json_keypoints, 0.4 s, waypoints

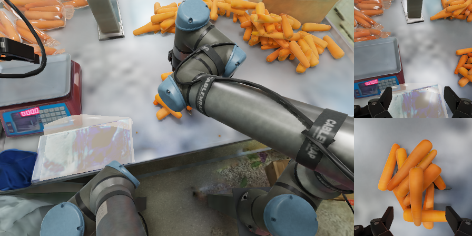R 489 -30 178, 14 4 -99, -83 -54 -14, 88. L 373 364 431, 47 1 -88, 0 -100 -1, 87. Camera 76 1 752, 39 -1 -92, -3 -100 0
{"right": {"points": [472.5, -34.1, 296.5, 534.1, -0.6, 185.2, 444.7, -58.6, 170.3]}, "left": {"points": [316.3, 363.0, 536.5, 372.7, 310.2, 430.2, 373.2, 417.4, 431.2]}}

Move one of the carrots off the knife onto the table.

{"right": {"points": [475.3, -33.0, 284.7, 525.9, -5.5, 171.8, 458.3, -49.8, 160.3]}}
